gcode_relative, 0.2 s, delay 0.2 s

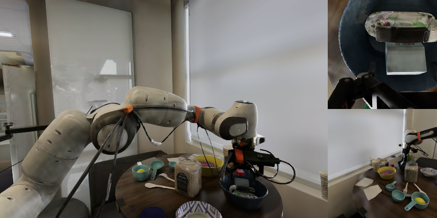R 753 -112 67, 14 12 -98, -67 74 -1, 80. Camera 171 -552 425, 44 89 -7, 90 -44 -2

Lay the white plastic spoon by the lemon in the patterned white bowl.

G91 G1 X-6.8 Y9.4 Z29.8 A-0.4 B0.3 C1.4 S80.0
